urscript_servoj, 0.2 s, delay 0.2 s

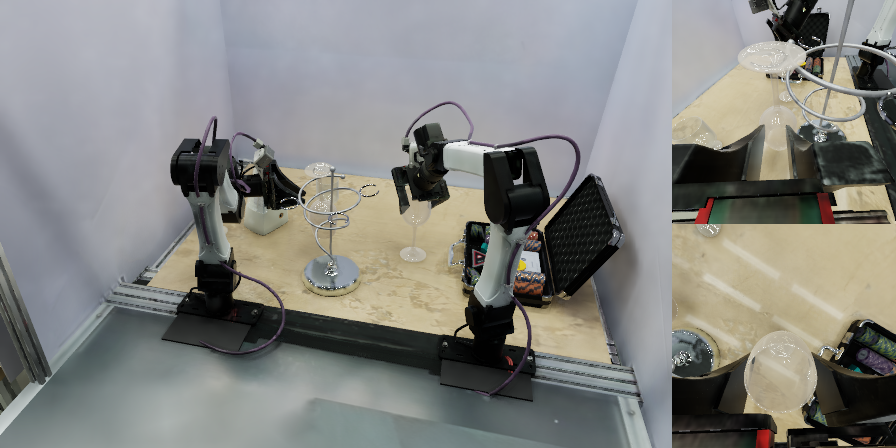R joints 30 87 69 -31 1 0, 339 -106 154, 56 32 -76, 50 -87 0, 76. L joints 12 84 20 87 84 -19, 271 183 186, 28 -96 3, -96 -28 -7, 30. Camera -829 -173 859, 81 19 -55, 23 -97 0
servoj([0.5316, 1.5259, 1.2111, -0.5471, 0.0155, 0.0039]) # right
rq_move(34) # right
servoj([0.2023, 1.4714, 0.3496, 1.5156, 1.4699, -0.3266]) # left
rq_move(168) # left

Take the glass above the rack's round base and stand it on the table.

servoj([0.5323, 1.5369, 1.2130, -0.5501, 0.0169, 0.0068]) # right
rq_move(78) # right
rq_move(170) # left
